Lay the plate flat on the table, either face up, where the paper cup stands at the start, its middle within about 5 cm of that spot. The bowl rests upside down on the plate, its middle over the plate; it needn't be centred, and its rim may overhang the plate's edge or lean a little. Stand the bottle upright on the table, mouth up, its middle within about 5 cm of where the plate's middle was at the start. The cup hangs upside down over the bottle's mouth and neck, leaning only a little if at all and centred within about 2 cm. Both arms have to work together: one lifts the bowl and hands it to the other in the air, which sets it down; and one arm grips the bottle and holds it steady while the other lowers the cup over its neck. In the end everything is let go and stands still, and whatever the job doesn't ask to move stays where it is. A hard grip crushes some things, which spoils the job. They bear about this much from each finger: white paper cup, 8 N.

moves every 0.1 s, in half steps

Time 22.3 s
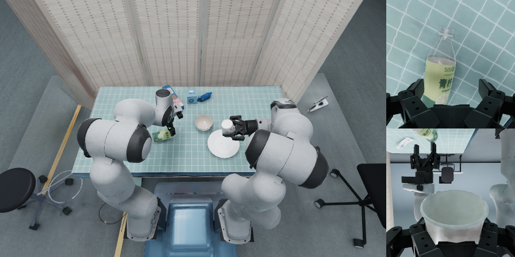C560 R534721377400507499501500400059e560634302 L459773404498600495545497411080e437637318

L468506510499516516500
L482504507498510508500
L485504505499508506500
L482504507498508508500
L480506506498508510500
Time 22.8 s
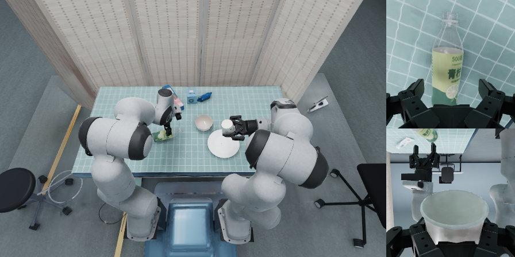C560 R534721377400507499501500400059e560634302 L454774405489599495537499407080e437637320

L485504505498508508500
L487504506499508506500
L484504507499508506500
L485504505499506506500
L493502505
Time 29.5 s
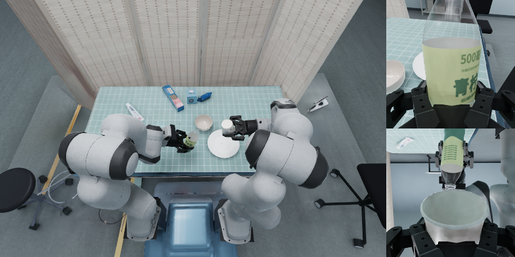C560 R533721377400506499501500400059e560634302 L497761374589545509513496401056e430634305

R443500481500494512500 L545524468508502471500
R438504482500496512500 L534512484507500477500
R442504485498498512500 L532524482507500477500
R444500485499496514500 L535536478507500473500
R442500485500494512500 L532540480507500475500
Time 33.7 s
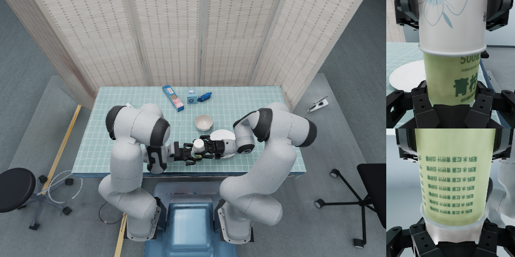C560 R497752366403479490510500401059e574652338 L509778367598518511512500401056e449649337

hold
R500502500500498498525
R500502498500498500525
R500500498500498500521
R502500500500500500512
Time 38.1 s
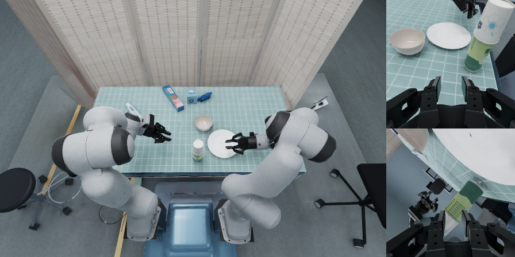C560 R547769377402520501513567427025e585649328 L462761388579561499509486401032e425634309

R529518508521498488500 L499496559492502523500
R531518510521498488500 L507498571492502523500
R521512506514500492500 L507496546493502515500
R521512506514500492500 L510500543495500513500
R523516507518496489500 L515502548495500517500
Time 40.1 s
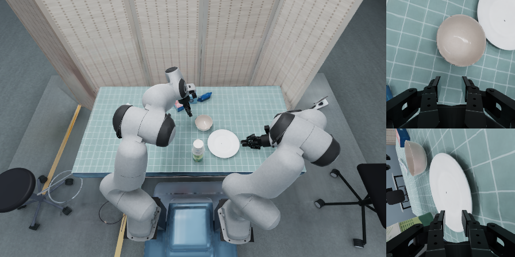C560 R574783385416552512549584480025e587649325 L492768433528595483520477405032e454653340

R525516507516492489500 L536510525495498515500
R533518510517494485500 L561516532494500521500
R521512506512496490500e497502507 L550516524497500516500
R508508502505498497500 L529510518498500512500
R498502502 L519502516496500509500
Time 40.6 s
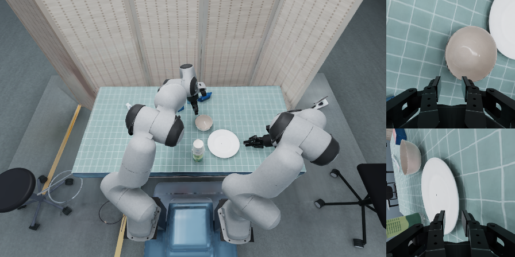C560 R579785387419558513557582490025e587650326 L502771438515597481524477406032e461661345

L530506516496500511500
L532512514498500510500
L520506510499500506500
L513500509499500504500
L511502506499500504500
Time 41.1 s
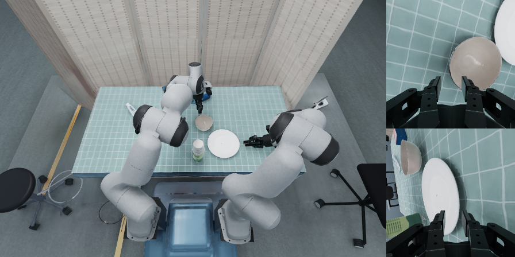C560 R579785387419557513556582490025e587650326 L507773441509597479525478406032e465667349

L513504505499500506500
L515504505
L515502507499500506500
L507502503
L504502501
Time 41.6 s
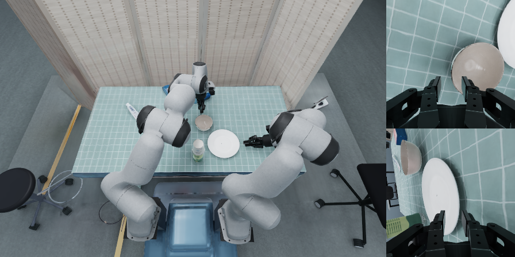C560 R579785387419557513556582490025e587650327 L510774443506598479526478406032e467671350

hold
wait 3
R485516503
R473532505
R462542507
R462538507
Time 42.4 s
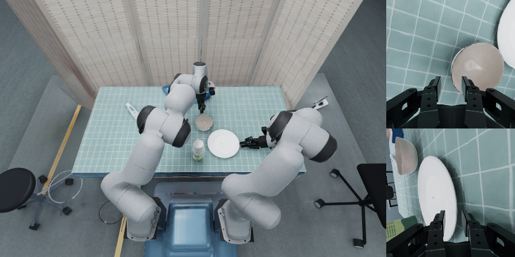C560 R573791388419557513556582490025e588652330 L510774443505598479526478406032e467671350

R472516507 L503528493
R477506504 L505558487
R484500501 L504564489
R482500501 L503546493
R477500502 L503526496
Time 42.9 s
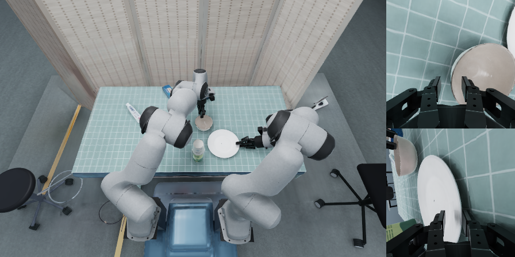C560 R568793389419557514556582490025e587653331 L511784440505598478526478406032e469674351

R482500501 L503522494
R492500500 L503524496
R500500498500500498474 L502510500500500498468
R500500498500500498474 L502502500500500498468
R500500498500500498479 L502500500500500498472
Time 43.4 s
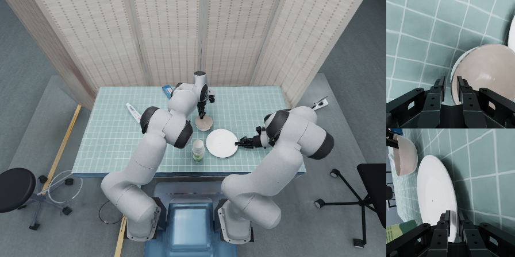C560 R567793389419557514556582490009e586653331 L511788439506597478526478406013e469675351

R498498498500500500489 L500500500500500500482
R498500498500500500493 L500500500500500500491
R500502498500500500493
R505476493502500513493 L500474500
R511452488505498527493 L500448500
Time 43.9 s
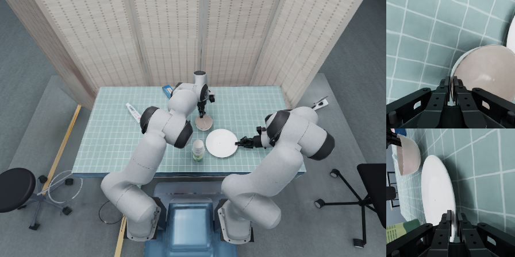C560 R566789389416552514551585491005e587652330 L511785440506598479526478406005e469674351

R518436483507498536493 L500428500
R525442485506500532500 L496432497
R509466494502500519500 L496470499
R502488500 L498494500
R497500504 L500506500
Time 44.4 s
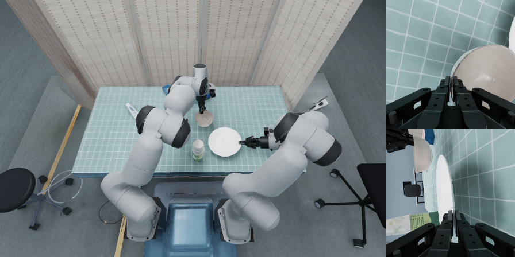C560 R569781386408536515536593494003e592653328 L511775439506597478526477406005e467669349

hold
R504498501
hold
hold
hold
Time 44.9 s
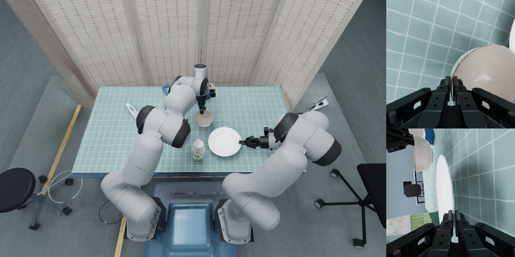C560 R569780386408536516536593494003e592654328 L511775439506597478526478406005e466669349

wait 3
L505496493497502483496
L511490486494502466496
R487500526 L509488485495502462496
R475498554 L506490489498502469496
R466500569 L516494489497502473496
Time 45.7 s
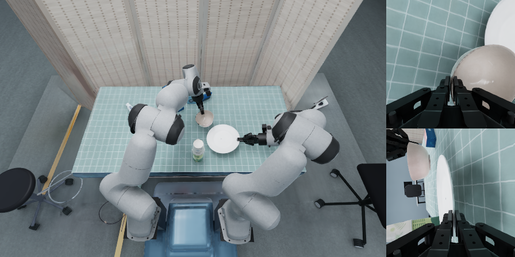C560 R566780393408536515535593494003e591655330 L513772437528593475518469407005e460664349

R469502567 L516494489497500473496
R474502562 L508492491497500473496
R476502561 L510490490499500473496
R477526555498500487497 L513490486498502467496
R481548545495500475497 L515488487497502461496
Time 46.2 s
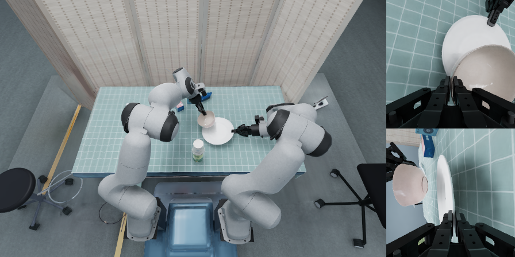C560 R560783408410541515541591493003e589658336 L516770434550582472508463407005e454662350

R489562526494500466497 L513486486498500457496
R494562509494500466497 L513486486500500459496
R505540495496502479496 L516486483500498459496
R499518494500500492494 L516484483500498459496
R499500496500500498519 L513484486500498459496
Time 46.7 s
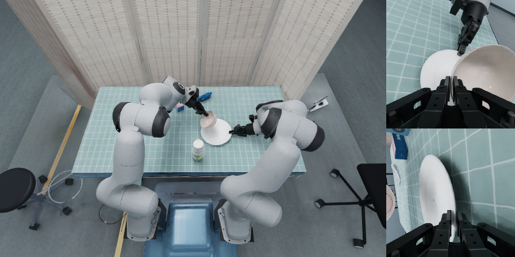C560 R559792410419557513556582490008e584658339 L519767429576558471495461408005e446662353

R499502496500500498519 L513484486500498459496
R499502496500500498517 L514486489502498460496
R500500500500500500508 L512488488502496460496
L515486487502494460496
L515486487502494460496
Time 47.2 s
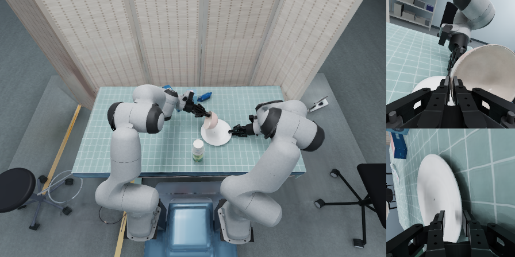C560 R559792410419557513557582490026e584658339 L523763425592528474484466407005e440665357

L507492493503496476496
L505492497502496480496
L509484498503496476496
L510488492501496472496
L505496493501494476496
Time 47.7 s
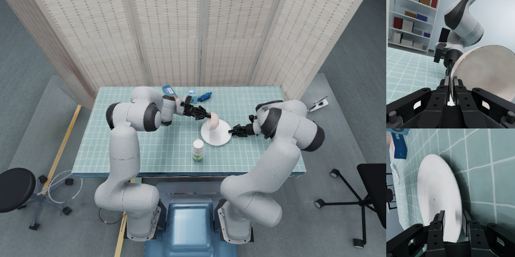C560 R559792410419557513557582490026e584658339 L524761423597508477480471406005e437669360

L507488495503494474496
L509486494503494474496
L505496497501496484496
L500500502499498494496
L499494504
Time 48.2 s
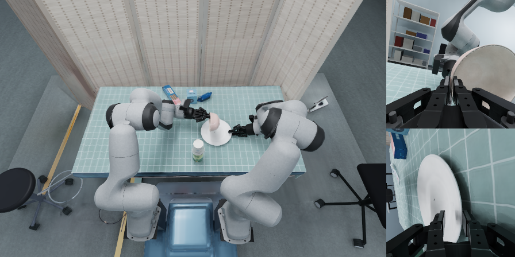C560 R559792410419557513557582490026e584658339 L526760422598495479479474406005e435672362

L501494504
hold
hold
hold
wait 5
R523480494
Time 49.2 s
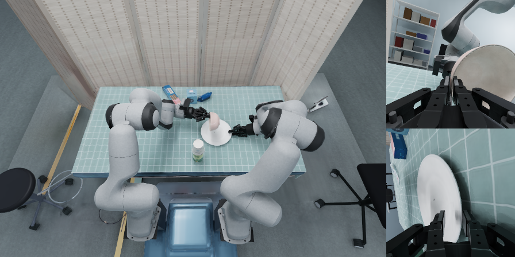C560 R559792410419557513557582490026e585657339 L526759422598494480479474406005e435672362

R549462491
R536428491499496514536
R503412494501494527536
R475424501499490535532
R473438503499490535522
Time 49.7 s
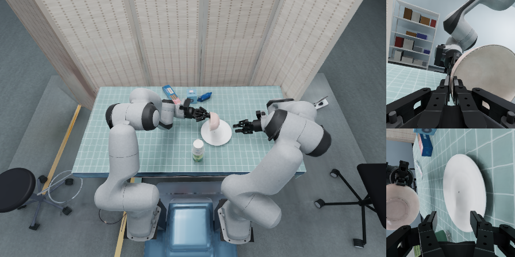C560 R562775409409541509541591493053e587655334 L526759422598494480479474406005e435672362

R475444503499490538513
R477446504499492536500
R473440505501492537500
R469438504501492537500
R469458504499494526500
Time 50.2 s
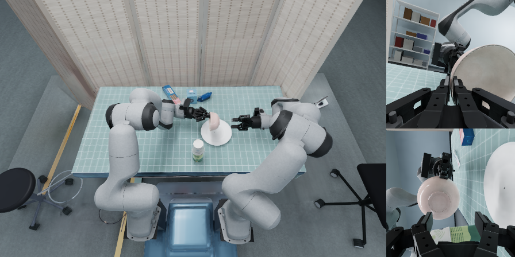C560 R555760409401510501510599494061e593661337 L526759422598494480479474406005e435672362

R475480503499498514500
R477488502500498508500
R480486500501498506500
R485490501501500506500
R485490501
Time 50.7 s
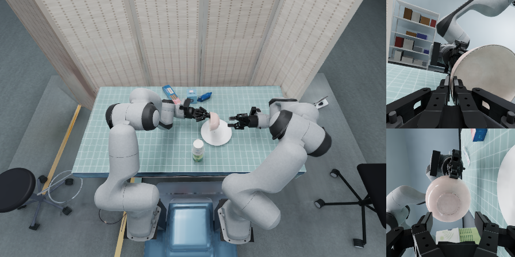C560 R550757409400503500503600494061e593662338 L526759422598494480479474406005e435672362

R486492499501500506500
R486492499
R488492500501498504500
R492494500
R496496501
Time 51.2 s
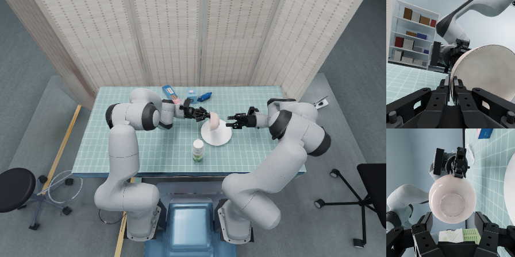C560 R547756409400500499500600495061e593663338 L526759422598494480479474406005e435672362

hold
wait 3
R482500501
R465500501
R459502502
R469500502
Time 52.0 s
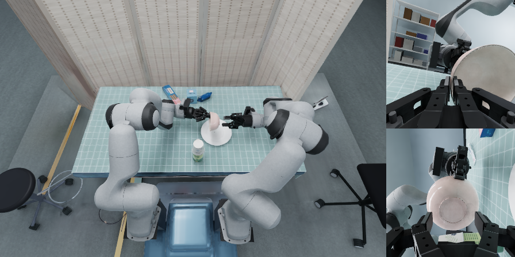C560 R541756410400500498500600495061e591662339 L526759422598494480479474406005e435672362

R482498501
R486498499
R484500499
R484500501
R484500499
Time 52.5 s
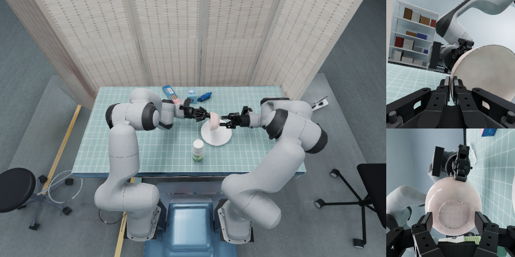C560 R537756410400500498500600495061e590661339 L526759422598494480479474406005e435672362

R484500499
R488498500
R494498501
hold
R500500498498502500460
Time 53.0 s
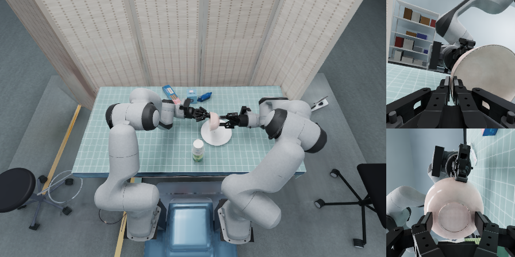C560 R535756410400500499500600495059e589661339 L526759422598494480479474406005e434672362

R500500498498502500460
R500498498500502500460
R496498499500500500460
R496498499500500500460
R496498499500500500460
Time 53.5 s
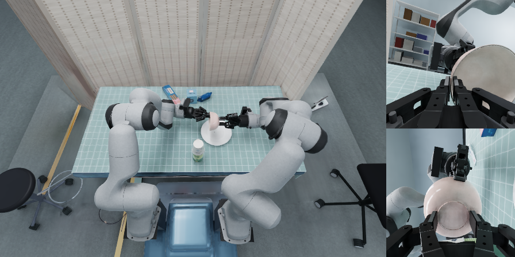C560 R536756410400500500500600494046e589660339 L525759422598494480479475406005e434672362

R496498501500500500460
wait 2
L503502496
L503502496
L503502496
L503502496
L502502498
L502502498
L503502496
L503502496
L503502496
L503502496
L503502496
L503502496
L503502496
L503502496
L503502496
L503502496
L503502496
L503502496502500502527
L503502496502500502527
L502502498500500500524
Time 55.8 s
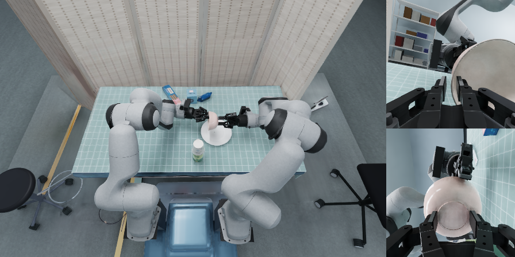C560 R534755410400500499500600495046e589660339 L526760422598495480479475406021e435672362

R508504500 L498496502500500498515
R509502498 L493498503500500500506
hold
hold
hold
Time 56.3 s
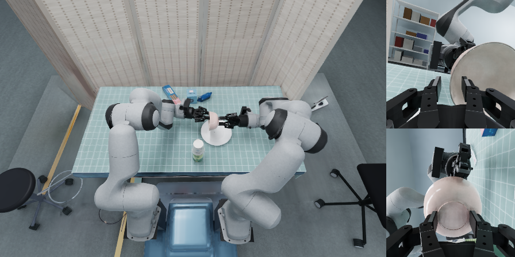C560 R535756410400500500500600494046e589660339 L526759422598495479479475406032e434672362

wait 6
R508504502500500492490 L470500506
R516506501501500484490 L442500513
R518504501499500482490 L430498515
R506504501500500480490 L433498511
R496514501499500475490 L441500511
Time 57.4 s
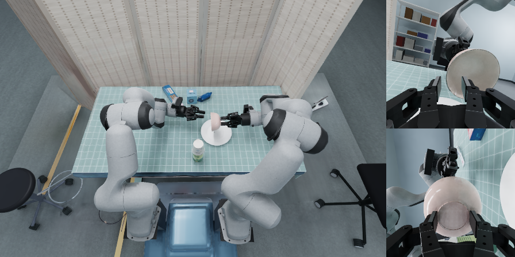C560 R539757411401515500515599495046e585655336 L512759425598495480479475406032e429672362

R492512500499500475490 L443498511
R494508501500500469490 L466498508
R498512502501500464490 L496500499
R496514501500500459490 L511502498
R490514500499500461490 L504502503
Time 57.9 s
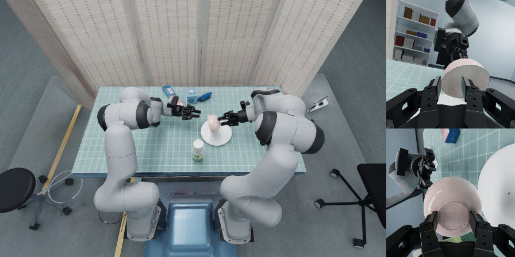C560 R537760411411545499545589495046e574647330 L506759426598495479478475406032e427672362

R496518501499500461490 L497500504
R498516502499500463490
R495512503499500461490
R494514501499502461490
R494514501499502461490
